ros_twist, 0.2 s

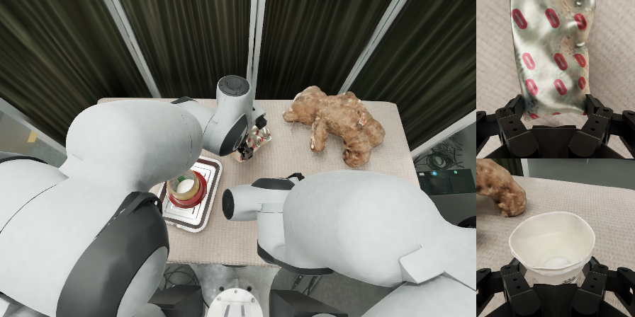R 389 -226 77, 24 -78 -58, -96 -29 0, 64. L 546 23 64, 0 0 -100, -74 -67 0, 72. Camera 185 -4 837, 39 2 -92, 5 -100 -1

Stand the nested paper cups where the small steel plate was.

right_twist: {linear: {x: -0.002, y: 0.000, z: -0.028}, angular: {x: 0.00, y: 0.00, z: 0.00}}
right_gripper: {position: 0.065}
left_twist: {linear: {x: 0.001, y: -0.001, z: -0.040}, angular: {x: 0.00, y: 0.00, z: 0.00}}
left_gripper: {position: 0.071}
